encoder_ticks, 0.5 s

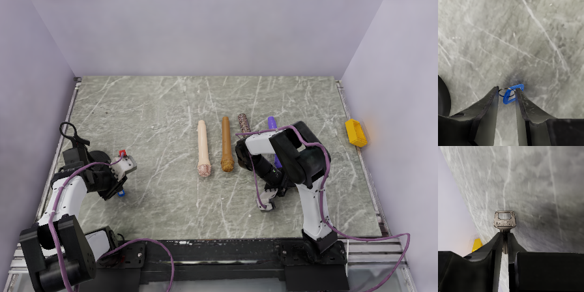R joints 33 123 66 -81 25 -113, 223 -282 27, -33 -72 -61, 23 57 -79, 7. L joints 19 64 29 -36 34 68, 216 306 51, 44 -45 -78, -80 -59 -11, 20. Camera -181 9 964, 51 -3 -86, -2 -100 3
2422,3447,2803,1123,2333,761,7,2261,2777,2379,1637,2435,2819,20

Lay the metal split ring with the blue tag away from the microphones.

2424,3447,2804,1124,2322,762,18,2260,2783,2355,1581,2417,2818,34
